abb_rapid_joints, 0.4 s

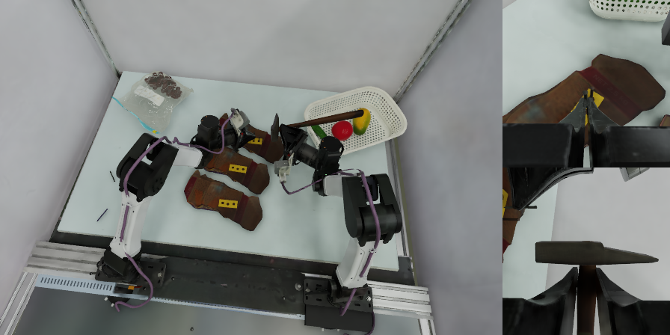R joints 11 112 49 55 -48 -95, 464 -103 163, 49 87 -9, 6 7 100, 20. L joints -24 132 73 45 32 8, 497 -3 66, 54 -82 -20, -84 -55 0, 1. Camera -91 -43 955, 46 3 -89, 10 -99 2
T_ROB_R: MoveAbsJ [11.3,112.3,49.2,55.2,-48.4,-94.7], vmax, fine, tool0;
T_ROB_R: g_MoveTo 19.6;
T_ROB_L: MoveAbsJ [-23.8,132.3,72.9,45.4,32.5,7.6], vmax, fine, tool0;
T_ROB_L: g_MoveTo 1.3;

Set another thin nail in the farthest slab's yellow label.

T_ROB_R: g_MoveTo 0.0;
T_ROB_L: MoveAbsJ [-23.8,133.3,72.3,45.8,32.0,7.5], vmax, fine, tool0;
T_ROB_L: g_MoveTo 0.0;
